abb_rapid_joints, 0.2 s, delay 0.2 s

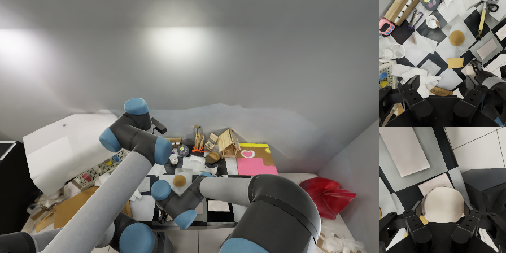R joints -131 -83 137 -144 -90 161, 155 147 38, 0 0 -100, -93 38 0, 75. L joints -205 -116 117 -90 -91 18, 327 219 301, -3 0 -100, -68 -73 3, 85. Camera -102 21 962, 68 2 -74, 2 -100 -1
T_ROB_R: MoveAbsJ [-131.5,-83.1,136.7,-143.8,-90.2,160.5], vmax, fine, tool0;
T_ROB_R: g_MoveTo 74.9;
T_ROB_L: MoveAbsJ [-205.0,-115.5,117.1,-89.8,-91.1,17.9], vmax, fine, tool0;
T_ROB_L: g_MoveTo 84.9;

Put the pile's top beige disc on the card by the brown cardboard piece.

T_ROB_R: MoveAbsJ [-131.5,-80.5,137.4,-147.0,-90.1,160.4], vmax, fine, tool0;
T_ROB_R: g_MoveTo 63.9;
